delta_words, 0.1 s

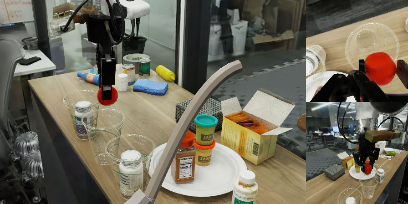R -104 299 702, -6 100 0, -22 -1 97, 43. Camera 472, 0 42 91, 100 0 0

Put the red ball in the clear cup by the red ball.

R left 9 down 4 near 6 ccw 1 tipright 2 close 41
